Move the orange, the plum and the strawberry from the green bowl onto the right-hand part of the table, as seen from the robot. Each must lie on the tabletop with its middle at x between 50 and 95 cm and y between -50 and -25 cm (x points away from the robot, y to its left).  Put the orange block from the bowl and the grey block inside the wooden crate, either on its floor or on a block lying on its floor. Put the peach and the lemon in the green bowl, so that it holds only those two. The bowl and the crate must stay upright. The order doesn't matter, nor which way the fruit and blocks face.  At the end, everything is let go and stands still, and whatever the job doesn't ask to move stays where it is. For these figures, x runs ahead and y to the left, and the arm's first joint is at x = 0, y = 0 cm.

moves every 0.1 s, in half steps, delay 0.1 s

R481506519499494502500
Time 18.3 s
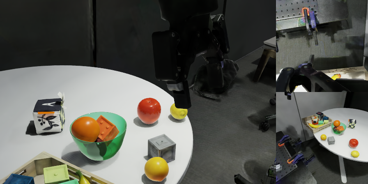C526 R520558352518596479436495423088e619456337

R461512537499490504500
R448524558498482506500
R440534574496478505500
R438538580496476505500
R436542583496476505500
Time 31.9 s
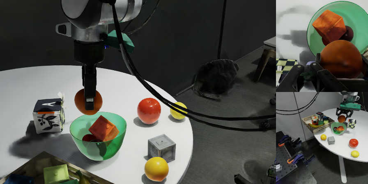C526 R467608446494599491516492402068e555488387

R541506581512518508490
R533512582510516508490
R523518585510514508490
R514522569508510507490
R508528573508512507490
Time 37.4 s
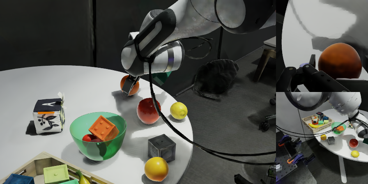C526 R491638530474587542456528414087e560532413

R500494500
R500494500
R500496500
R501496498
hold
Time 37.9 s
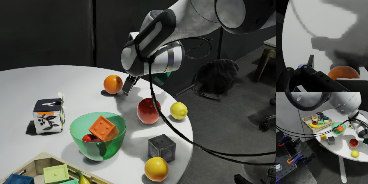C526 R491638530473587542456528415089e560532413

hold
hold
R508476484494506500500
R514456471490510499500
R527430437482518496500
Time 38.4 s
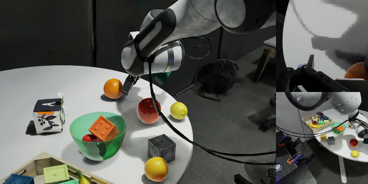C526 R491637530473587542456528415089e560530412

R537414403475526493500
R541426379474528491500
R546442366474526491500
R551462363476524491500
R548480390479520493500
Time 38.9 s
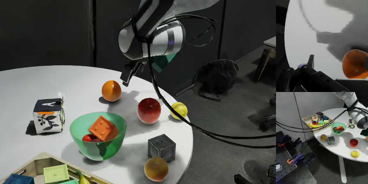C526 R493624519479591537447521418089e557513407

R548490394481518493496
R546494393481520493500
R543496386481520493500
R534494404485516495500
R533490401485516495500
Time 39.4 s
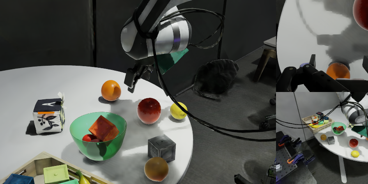C526 R499624502485594530440515421084e556500399

R534490399485518495500
R537490390482520496500
R530490409486518497500
R531490407487518495500
R532490403485520495500
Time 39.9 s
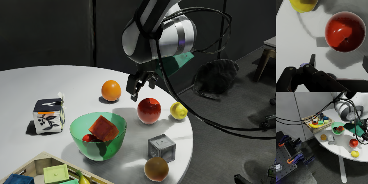C526 R502624487488596525435511425084e556492392

R534490393483520494500
R527490412486516497500
R528488410486518497494
R532488405486520497494
R535488396485520495495
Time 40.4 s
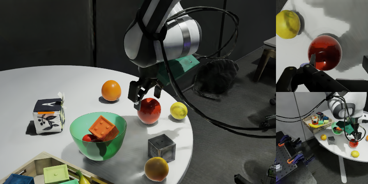C526 R505625473492598519429507430081e556486386

R528488415487516495500
R528486410487518495500
R529486406484520497500
R532488397484520497500
R526486416486516497500
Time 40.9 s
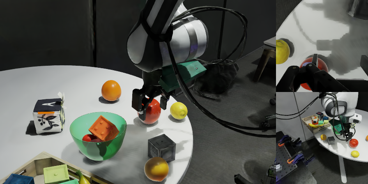C526 R509625458495599512424504436078e557481380

R525486418487516495500
R525486424489518496500
R524486426489518496500
R520486431489516496500
R519486441490514499500
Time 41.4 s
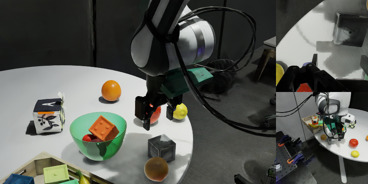C526 R512626445498600506419502441078e559477376

R517486453492512499500
R514486460492512497500
R509488463492510497500
R504488465492510497500
R503490467494510498500
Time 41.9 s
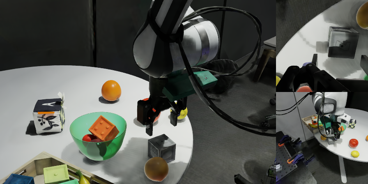C526 R513626439499600503417501444078e560475373

R505490468494512498500
R505490468494512498500
R505488474494510498500
R505488480494508498500
R505486485496506499500
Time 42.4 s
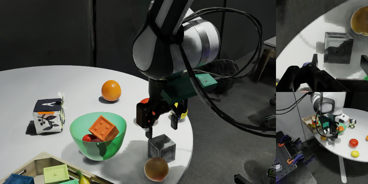C526 R513626435499600502416500446078e560474372

R505488487496506499500
R505488487496506499500
R505488487496506499500
R503488491496506499500
R503490492
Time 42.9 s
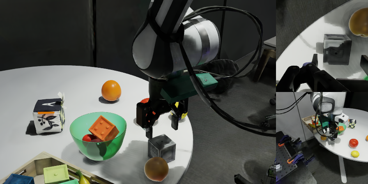C526 R514625434500600500415500447078e561474372

R503494497
hold
hold
R501504503
R499504502
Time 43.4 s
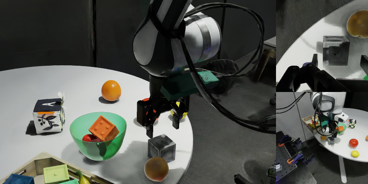C526 R514624433500600499414499449078e562473371

R499502504
R499502504
R499502504
R499502504
R499502504
R499502504
R499502504
R499502504
R499502504
R499502502
R499502502
R499502502
R490524509
R486540514
R483546517
R485552514
R483552511
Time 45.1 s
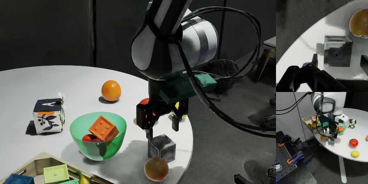C526 R514627434502600499414501448078e560475372

R487548508
R487540506502500507500
R487530506502498507500
R491524501500498506500
R496518499500498506500
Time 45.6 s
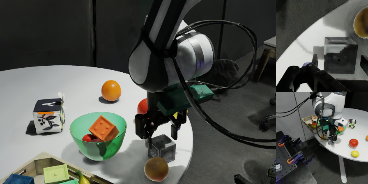C526 R514634435503600500414502449078e556479375

R499516496500498506500
R502516494500498506500
R502514494500498506500
R502512494500498506500
R499508496500498506500
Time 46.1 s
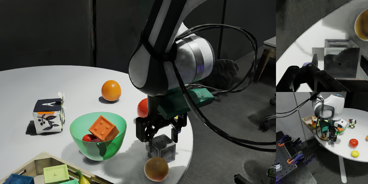C526 R514636434502600499414502449078e555480376

R499506496500498506500
R499504496500498506500
R499504497501496504500
R501504496
R503502499
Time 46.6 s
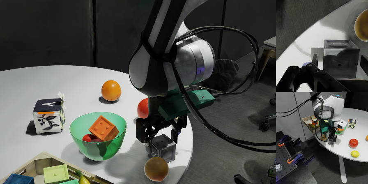C526 R514637434501600499414500449078e555481376

hold
hold
hold
hold
hold
R498500499500502500460
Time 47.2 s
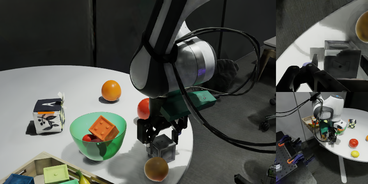C526 R514637434500600499415500448078e555481377

R498500499500502500460
R498500499500500500460
R498500499500500500460
R500500500500500500460
R500500500500500500460
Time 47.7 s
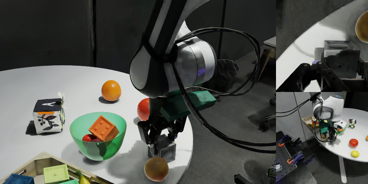C526 R514637434500600499415500448052e555481377

R500500500500500500460
R500500500500500500460
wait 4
R505474491500502500490
R512448485500504500490
R500406481500508500490
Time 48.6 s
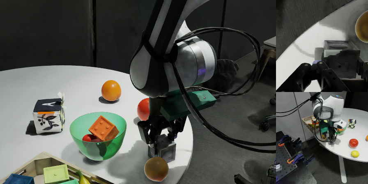C526 R514636434500600499415500448051e556480376

R490368475500510500490
R490384473498508499490
R499418472498506499490
R514456478497504497490
R522482485498504495490
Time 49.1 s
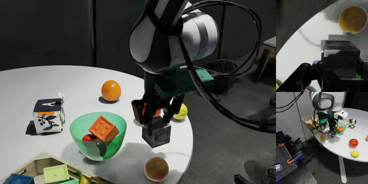C526 R510621432497600500413498451051e563472370

R520492490498504493490
R515492493498502493490
R508490494
R504490495
R501490498
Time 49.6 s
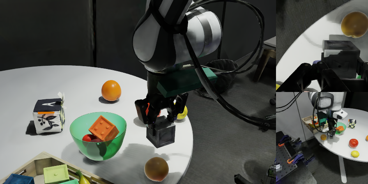C526 R513620431500600500412500452051e564470369

R501494498
hold
hold
hold
hold
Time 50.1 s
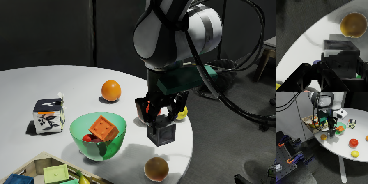C526 R513619430500600499412500452051e565469368

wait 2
R491482501500502500490
R484460498500504500490
R458450492499508502490
R433444485499508502490
R416448481499508502490
R409464476500508500490
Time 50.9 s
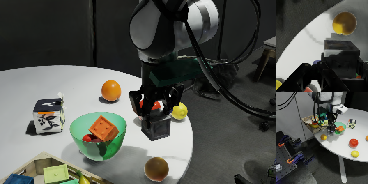C526 R508613428500600499411499455051e567468366

R406480473500508500490
R406492471501508498490
R429502483
R428512483
R421520483501506498490
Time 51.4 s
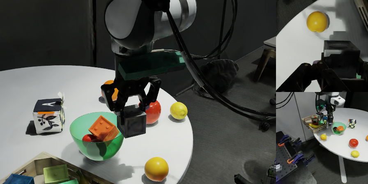C526 R493607421499600499409498459051e565468362

R407522475501506498490
R423522483
R418524479501504498490
R414524478501506498490
R404524472499506497490
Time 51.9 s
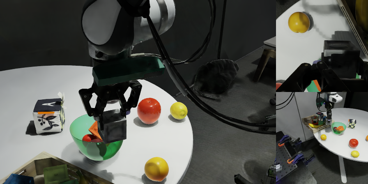C526 R482607416499600500408499461051e560471360

R395524467499506497490
R391528466499506497490
R389530465499506497490
R391540466499508497490
R397546468499508497490
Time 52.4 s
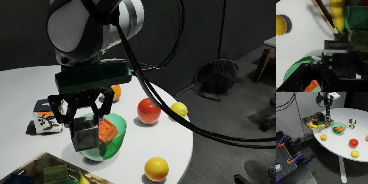C526 R466607408499600500406499465051e553476358

R404550470498508499490
R421548478
R438554484498506499490
R451556489498506499490
R459556490496506501490
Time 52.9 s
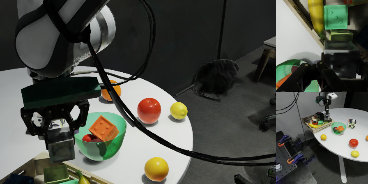C526 R454612404500600502405500468051e546483357

R464552489496506501490
R467542490496504501490
R476538491
R482538491
R487538489
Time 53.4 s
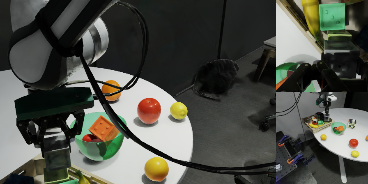C526 R452616403501600502405502470051e543487357

R487540489495502502490
R489540488494502504490
R487536489496502505490
R486532491496500505490
R486528493496500505490
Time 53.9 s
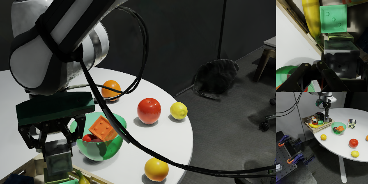C526 R453619403502600501404502470051e542488357

R486526493496500505490
R486526493496500505490
R486526493496500505490
R489522494
R492516499
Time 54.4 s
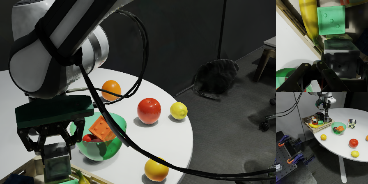C526 R452620402501600501404501471051e541489357

R493508502
R492500504
R495500502
R495500502
R495500502
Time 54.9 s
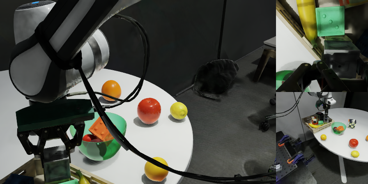C526 R452622401500600500404500471051e541490358

R496500501
hold
hold
hold
hold
R501500498500500500522
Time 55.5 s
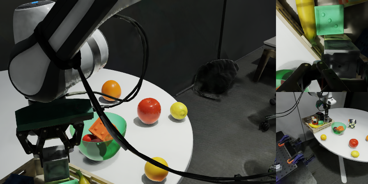C526 R451622402499600500404499470051e541490358

R501500498500500500522
R501500498500500500522
R500500500500500500514
R502498501500500500505
hold
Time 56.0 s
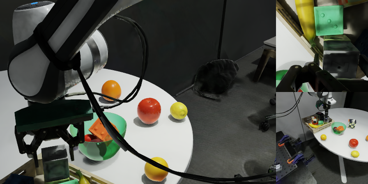C526 R451622401500600500405499470073e540490358

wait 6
R499482502503486497500
R497466503504470495500
R499450504506456494500
R503440503508450490500
R513438505508448488500
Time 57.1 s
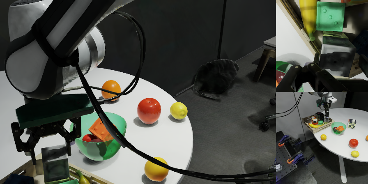C526 R449619402500600502410500457073e541490358

R520442505508446488500
R529450508508444488500
R537458509508444488500
R547466512508446488500
R554472515508446488500
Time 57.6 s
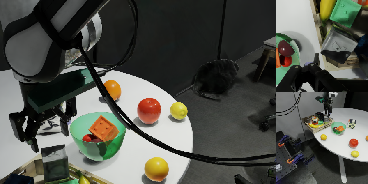C526 R450610405503600508430507429073e544486358

R554480521508444490500
R553484525508444490500
R549490530507444492500
R546496533509444493500
R545498535509444493500
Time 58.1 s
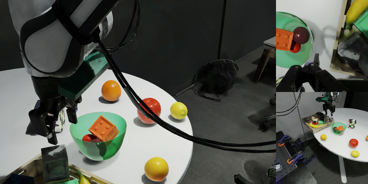C526 R457608411505599514459515410073e547482359

R544500537508444494500
R544500537506444494500
R544500537506444494500
R543500534508442494495
R541498534508442494495
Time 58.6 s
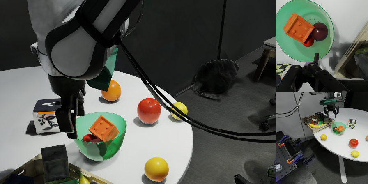C526 R463610421504598520494520402073e549481363

R542498532508442494500
R542498532506444494500
R542498532506444494500
R540498531508442494500
R540498531508442494500
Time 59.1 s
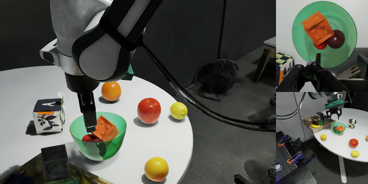C526 R468612430500597526529524407068e552480367

R539498529508442494500
R537498526506446494500
R533496520506452496500
R529496514504458495500
R521494501503472499500
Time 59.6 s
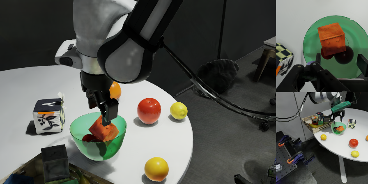C526 R474614439496595529558526423068e554479372

R515492499503476499500
R510492497503478499500
R509492499503478499500
R509494503503480499500
R509494505503480499500
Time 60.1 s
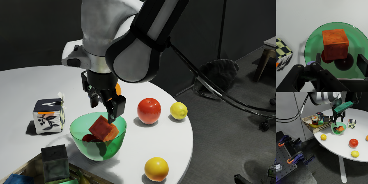C526 R475614442494595530569526432068e555479374

R509496505502480501500
R506496500502486501500
R505498493502490501500
R504498489502494501500
R503498486
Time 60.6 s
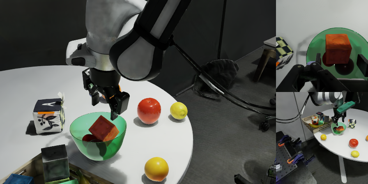C526 R476614444492595530574526437068e556479376

R503498486
R502498488
R504498489
R505496491
R504494495
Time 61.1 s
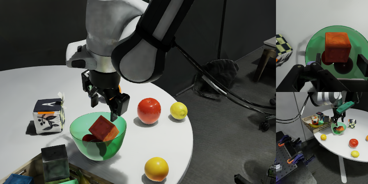C526 R476614443491595531575526440068e556479375

R503494497
R503494499
hold
hold
hold
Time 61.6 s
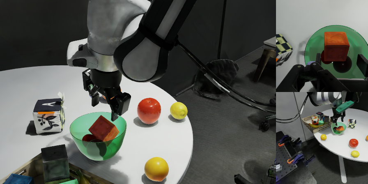C526 R477613442491595531575527439068e557478375

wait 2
R491520514494496504500
R482538526488492509500
R482556532488492511500
R482566534488492509500
R479564529494494506500
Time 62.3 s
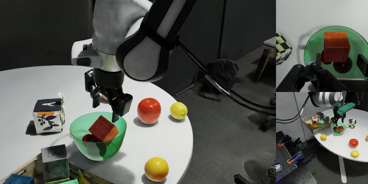C526 R477616444487596526575527439068e558479379

R474558520495494502500
R471552515
R472544513
R473540516
R478534515
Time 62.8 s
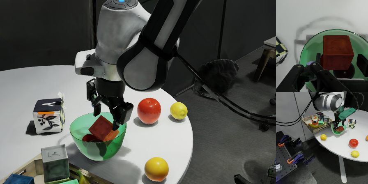C526 R476623446486596524575526439068e557484384

R483532513
R490530509
R495528507
R495526509
R495522509
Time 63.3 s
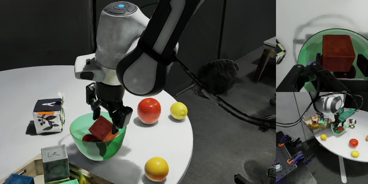C526 R476626445485596523575526440068e555486385

R495520509
R494518511
R494516511
R494516511
R494516511
R494512511
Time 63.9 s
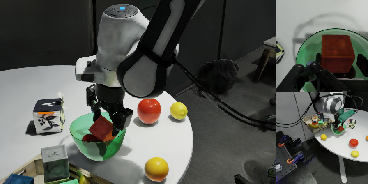C526 R476627445485596523576526440068e555487386

R493506508
R492502504
R496498501
R496498499
hold
